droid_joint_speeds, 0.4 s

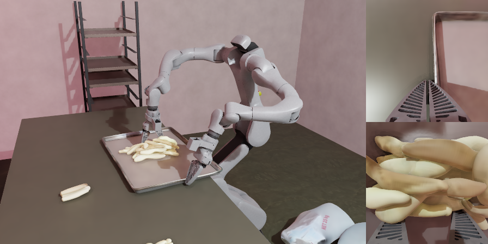R joints 19 -17 -112 -83 29 -57 56, 520 -66 14, 2 -9 -100, 100 9 1, 119. L joints 90 68 -11 -119 -107 51 49, 465 393 22, 49 6 -87, 10 -100 -1, 2. Camera 954 1695 827, -31 -89 -34, -94 33 0

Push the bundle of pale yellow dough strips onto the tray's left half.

[-0.03, 0.11, 0.03, 0.09, 0.00, -0.03, 0.01, 0.01, 0.01, 0.00, -0.01, 0.00, 0.00, 0.00, 0.00, 0.97]
